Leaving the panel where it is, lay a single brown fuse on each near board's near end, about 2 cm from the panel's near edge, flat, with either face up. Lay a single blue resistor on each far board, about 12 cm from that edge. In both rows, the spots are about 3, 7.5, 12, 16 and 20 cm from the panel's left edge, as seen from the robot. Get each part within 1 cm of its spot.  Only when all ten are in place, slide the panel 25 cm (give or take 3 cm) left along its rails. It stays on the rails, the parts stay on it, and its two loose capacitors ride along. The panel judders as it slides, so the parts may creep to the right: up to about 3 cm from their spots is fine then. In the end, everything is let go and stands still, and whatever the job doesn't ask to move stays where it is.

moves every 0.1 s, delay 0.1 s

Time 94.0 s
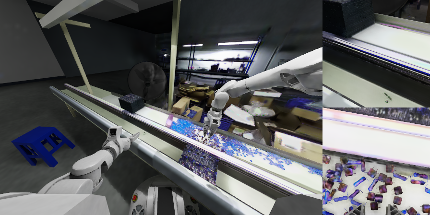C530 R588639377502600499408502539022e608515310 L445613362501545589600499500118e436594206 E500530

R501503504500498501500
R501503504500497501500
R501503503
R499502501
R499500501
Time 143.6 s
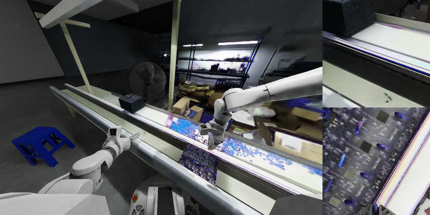C530 R581637348507600502510498599003e622513293 L445614362501545589600499500118e436594206 E500530

R506502465499520499497
R506504464499518499497
R506505475499511499497
R505509479498509500497
R503510482499509500497
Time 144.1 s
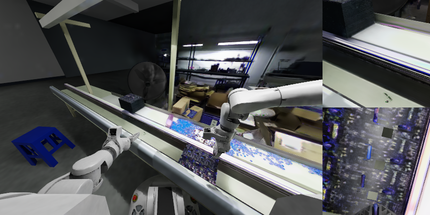C530 R582638335507600500537497593003e626520287 L445614362501545589600499500118e436594206 E500530

R504510481499508499497e502499497
R504509483499507499497e500493499
R501500500501504500497
R501502504
R500505500
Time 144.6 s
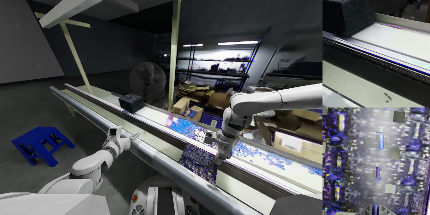C530 R583642329508600498547498588003e626521286 L445614362501545589600499500118e436594206 E500530

R501507499e497488505
R501507498e497485506
R499501507
R500501504
R501503500
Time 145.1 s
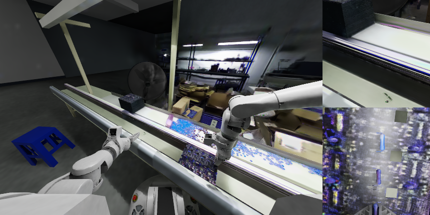C530 R583645329507600498547498588003e625518288 L445614362501545589600499500118e436594206 E500530

R501504499e497491504
R501503499e498491503
R500498504
R501499502
R501499501
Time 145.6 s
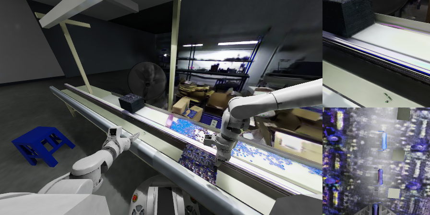C530 R583646328507600498547499588004e624516289 L445614362501545589600499500118e436594206 E500530

hold
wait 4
R500500500500500500514
R500500500500500500506
hold
hold
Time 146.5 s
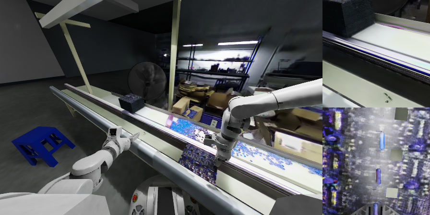C530 R583646328508600498547498588010e625516289 L445614362501545589600499500118e436594206 E500530

hold
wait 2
R500498500
R500496500
R499486503500498500514
R500477505499496500514
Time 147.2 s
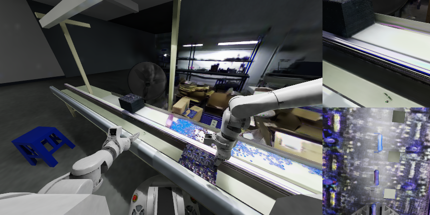C530 R583644329507600498547498588012e624515289 L445614362501545589600499500118e436594206 E500530

R500480521500494501509e494477506
R499487533501493501500e489478514
R497490538502493501500
R497494535501493501500
R496497538500493501500
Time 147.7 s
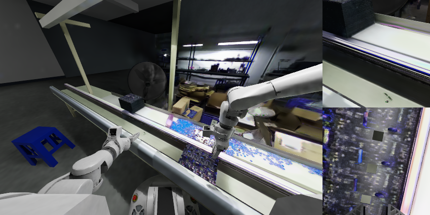C530 R582638340505600499537499593022e621508293 L445614362501545589600499500118e436594206 E500530

R496500536500493501500
R496502535500492502500
R495502535499492502500
R495502535499493501500
R496503531499493501500e489511515
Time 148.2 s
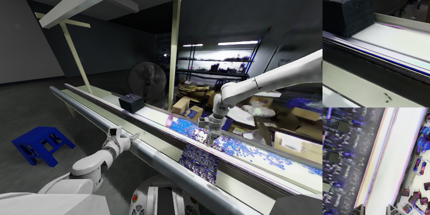C530 R580636359502600499526500597022e615506301 L445614362501545589600499500118e436594206 E500530

R496504526500494501500e492512512
R498505519499496501500
R497503516499496501500
R497502514500496501500
R498503508
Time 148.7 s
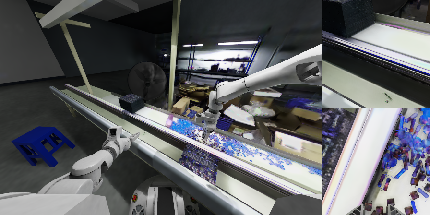C530 R579637371501600499517501599022e610509306 L445614362501545589600499500118e436594206 E500530

R499505505
R499506505499498500500
R498506504
R498506503
R499506503
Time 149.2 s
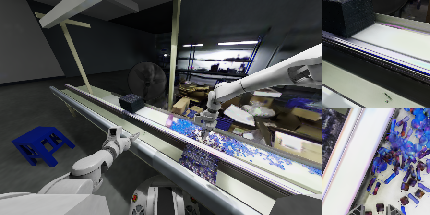C530 R578639374500600499515501599022e609511308 L445614362501545589600499500118e436594206 E500530

R499505503500498500500
R498505503
R498504502
R499503501
R499502499
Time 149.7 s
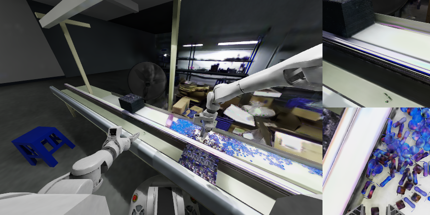C530 R578640376500600499514500599022e608512309 L445614362501545589600499500118e436594206 E500530

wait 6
R500503500499503500492
R501506500499507500492
R502505499500506500495
R503505499
R501505499
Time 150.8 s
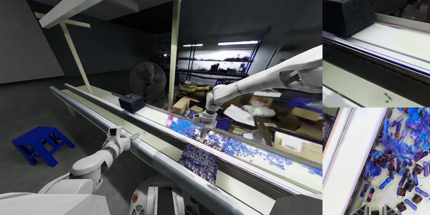C530 R578642376500600499518501598014e607514310 L445614362501545589600499500118e436594206 E500530

R501504499
R500502500
R501501501
hold
R501501501
R501502501
R500502500
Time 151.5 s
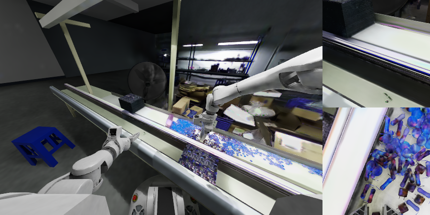C530 R578644375500600499519501598014e607515310 L445614362501545589600499500118e436594206 E500530

R500502500
hold
R500502501
R500502501
hold
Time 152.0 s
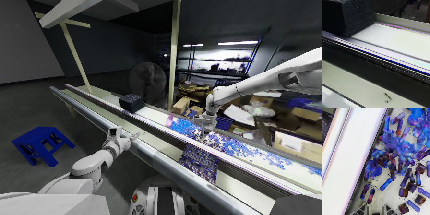C530 R578644375500600499519501598014e607515310 L445614362501545589600499500118e436594206 E500530

R500501500
hold
hold
R499501500500500500485
R500501500500500500485
R500500500500500500492
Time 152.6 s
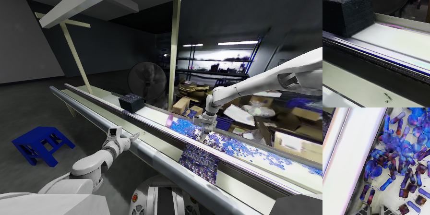C530 R578645375500600499519501598008e607515310 L445614362501545589600499500118e436594206 E500530

R500500500500500500492
R500500500500500500492
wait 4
R500495500
R500491500
R499483492500501500492
R499478483500503500492
R498483474500504500492
R498490469500503499492
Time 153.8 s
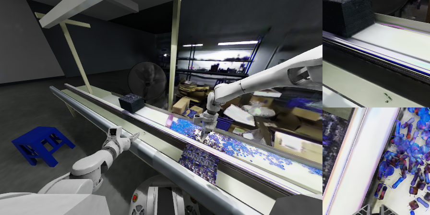C530 R576639370499600499521501598008e610512307 L445614362501545589600499500118e436594206 E500530

R498494465500503499492
R497495465500503500492e517500482
R497497464500504500492e517504481
R496498464500504500492
R498498479
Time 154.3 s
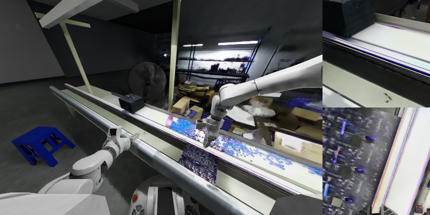C530 R574638352499600498526502596008e617510299 L445614362501545589600499500118e436594206 E500530

R498498479500502499492
R498499470500503499492
R496498463
R499498478
R498498478500502500492e508507488
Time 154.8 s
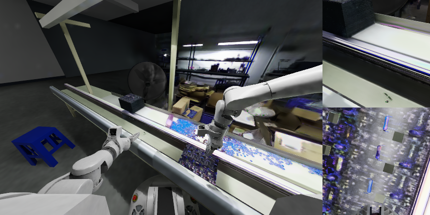C530 R572638339499600498530502595008e622512293 L445614362501545589600499500118e436594206 E500530

R497499471501504500492
R496499463500504500492
R498499477
R498499479
R497500471500502499492e504497490
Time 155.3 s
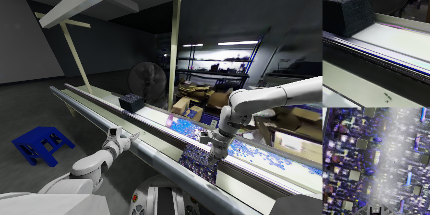C530 R570638326499600499534502594008e626515287 L445614362501545589600499500118e436594206 E500530

R496500464500503499492e504496489
R497498483
R496503487501501501492
R498507484
R497508482e500495500
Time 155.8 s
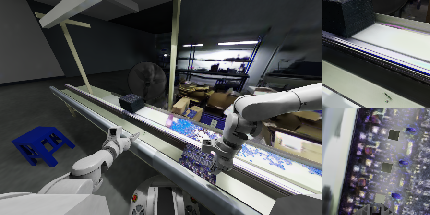C530 R569639314500600499537501593008e627516283 L445614362501545589600499500118e436594206 E500530

R497508485499501500492e498492503
R497502496
R499505497
R499507496
R500508498
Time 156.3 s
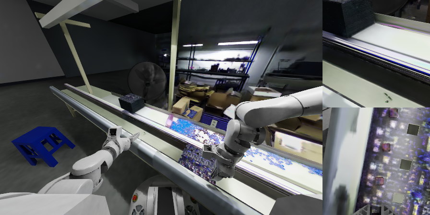C530 R568642309499600499539502592008e627515283 L445614362501545589600499500118e436594206 E500530

R501507500
R501507500
R501506500
R501505500
R501504501
